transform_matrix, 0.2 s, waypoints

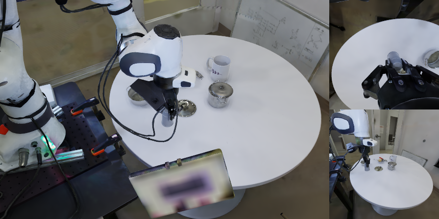R 402 -125 125, 0 1 -100, -13 99 1, 38. Camera 64 -667 862, 34 57 -74, 85 -53 -1
matrix: -0.991 -0.131 0.003 0.402 -0.131 0.991 0.008 -0.125 -0.004 0.008 -1.000 0.125; gripper: 0.038

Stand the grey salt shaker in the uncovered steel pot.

matrix: -0.993 -0.119 -0.003 0.398 -0.119 0.993 0.000 -0.088 0.003 0.000 -1.000 0.134; gripper: 0.000
